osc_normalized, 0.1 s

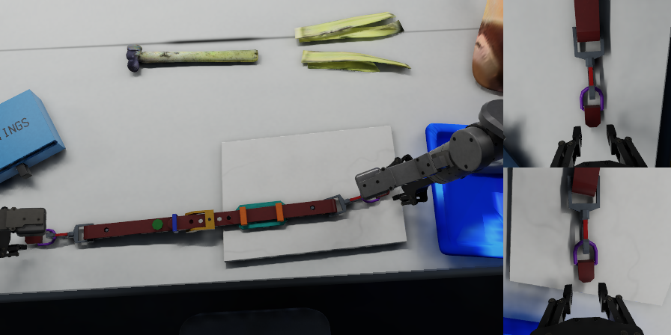R 456 -281 58, 2 17 -98, 96 26 7, 33. L 407 432 41, 0 -16 -99, -100 -3 1, 33. Camera 279 3 850, 28 -2 -96, -6 -100 0

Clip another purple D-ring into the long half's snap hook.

[-0.001, -0.004, 0.075, 0.000, 0.000, 0.000, 0.06, -0.001, 0.002, 0.073, 0.000, 0.000, 0.000, 0.06]
